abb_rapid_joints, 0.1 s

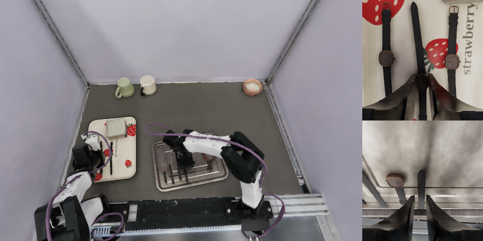R joints 51 113 73 -50 1 42, 182 -38 19, -1 -1 -100, 17 -99 0, 18. L joints 18 61 14 2 8 7, 242 370 23, 70 10 -70, 14 -99 0, 19. Camera -105 -2 918, 53 -2 -85, -2 -100 1
T_ROB_R: MoveAbsJ [50.9,112.6,73.3,-50.5,1.0,42.3], vmax, fine, tool0;
T_ROB_R: g_MoveTo 18.2;
T_ROB_L: MoveAbsJ [17.9,60.9,13.9,2.4,7.9,7.1], vmax, fine, tool0;
T_ROB_L: g_MoveTo 18.8;

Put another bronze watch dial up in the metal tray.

T_ROB_R: MoveAbsJ [51.0,112.2,73.5,-50.6,1.0,42.4], vmax, fine, tool0;
T_ROB_R: g_MoveTo 23.3;
T_ROB_L: g_MoveTo 0.0;
